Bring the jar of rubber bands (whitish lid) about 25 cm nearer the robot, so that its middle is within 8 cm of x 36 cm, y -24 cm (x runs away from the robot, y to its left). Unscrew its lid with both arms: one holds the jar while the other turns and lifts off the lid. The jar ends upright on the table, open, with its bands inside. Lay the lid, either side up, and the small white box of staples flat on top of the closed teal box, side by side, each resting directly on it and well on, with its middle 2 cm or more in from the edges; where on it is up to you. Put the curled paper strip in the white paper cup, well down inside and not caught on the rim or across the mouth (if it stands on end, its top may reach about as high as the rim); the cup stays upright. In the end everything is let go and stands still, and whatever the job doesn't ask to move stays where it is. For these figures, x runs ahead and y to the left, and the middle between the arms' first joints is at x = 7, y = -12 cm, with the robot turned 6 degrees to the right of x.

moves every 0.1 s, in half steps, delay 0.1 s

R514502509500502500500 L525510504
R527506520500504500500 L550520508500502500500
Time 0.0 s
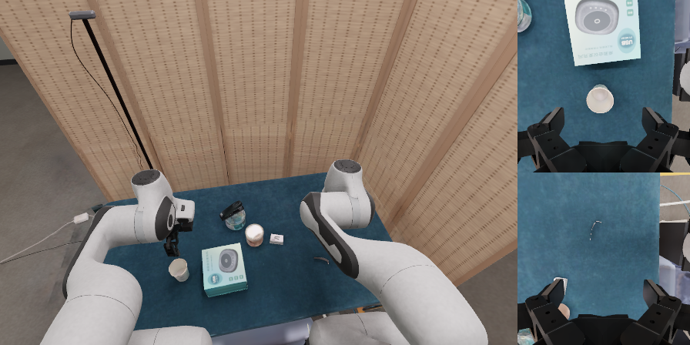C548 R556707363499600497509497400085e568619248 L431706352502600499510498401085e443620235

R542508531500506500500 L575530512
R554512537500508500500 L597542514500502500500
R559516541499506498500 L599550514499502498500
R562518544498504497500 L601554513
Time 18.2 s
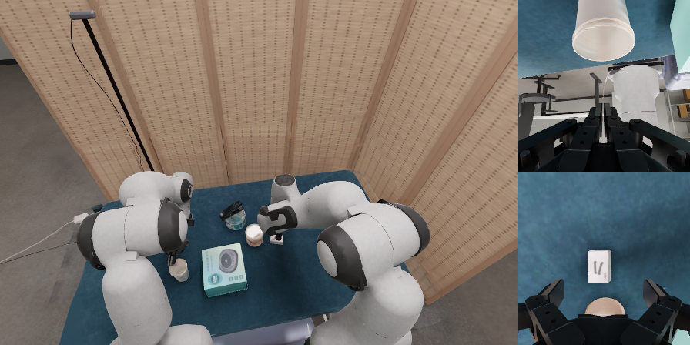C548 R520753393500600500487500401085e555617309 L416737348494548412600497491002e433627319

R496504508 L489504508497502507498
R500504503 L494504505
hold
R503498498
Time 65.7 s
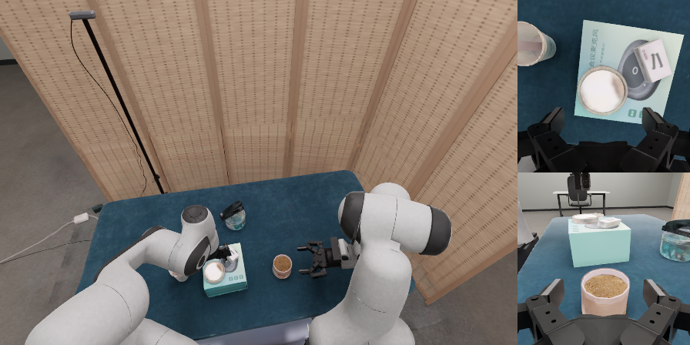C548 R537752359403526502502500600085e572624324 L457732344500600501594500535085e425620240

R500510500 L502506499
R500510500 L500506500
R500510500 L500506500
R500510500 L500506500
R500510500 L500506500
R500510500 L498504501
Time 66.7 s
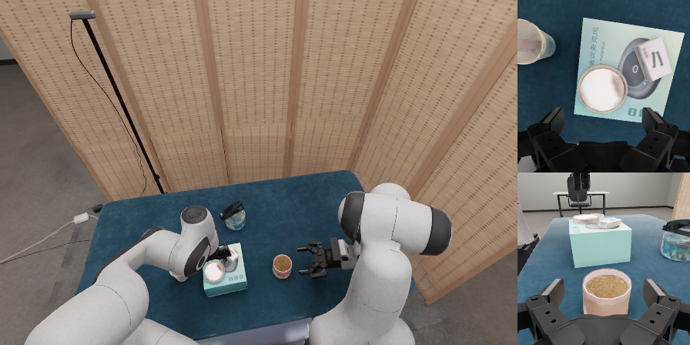C548 R537753359403526502502501600085e572624325 L457733344500600500594500535085e425620240

R502502506 L501502504
R500502507 L501502504
R499500506 L501502504
L501500504
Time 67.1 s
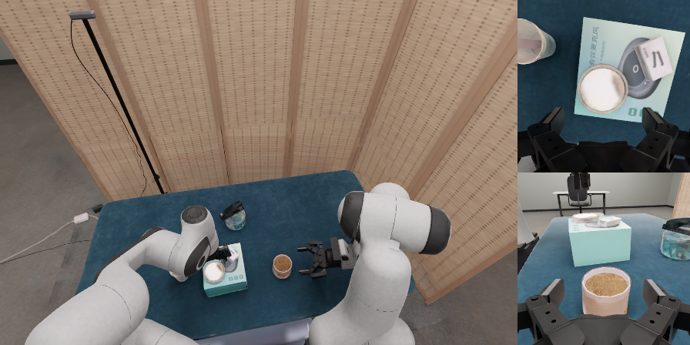C548 R537753359404526502502501600085e572624325 L457733344500600500594500535085e425620240

L501500504
hold
hold
hold
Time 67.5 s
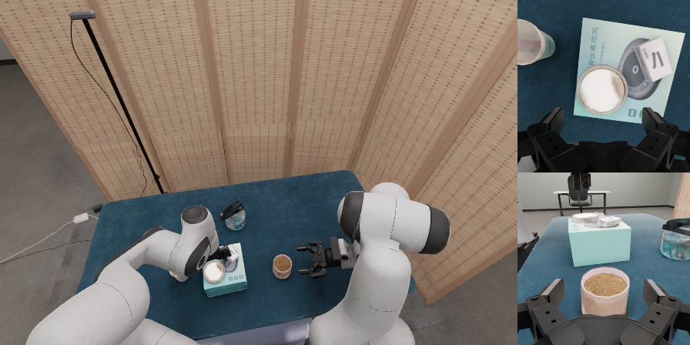C548 R537753359404526502502501600085e572624325 L457733344500600500594500535085e426619241

hold
hold
hold
hold
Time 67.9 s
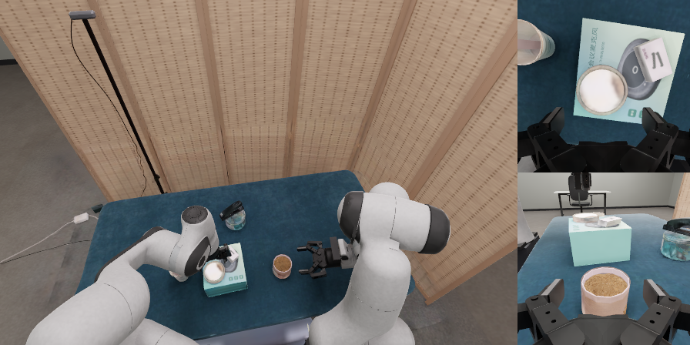C548 R537753359404526501502500600085e572624325 L457733344500600500594500535085e426619241

hold
hold
hold
hold
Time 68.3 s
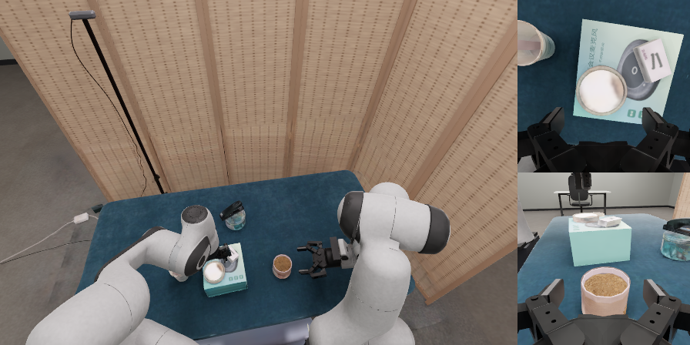C548 R537753359404526501502500600085e572624325 L457733344500600501594499535085e426619241

hold
hold
hold
hold
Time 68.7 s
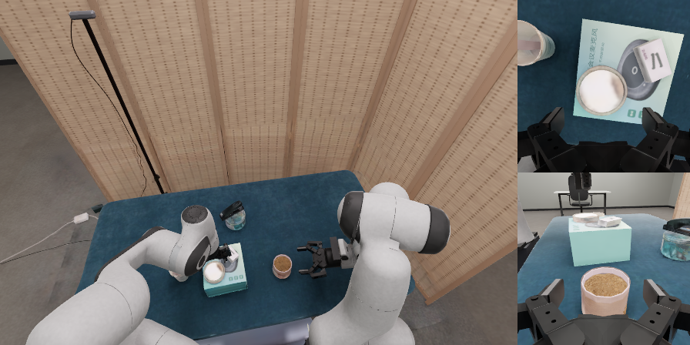C548 R537753359404526501502500600085e572624325 L457733344500600501594500535085e426619241

done
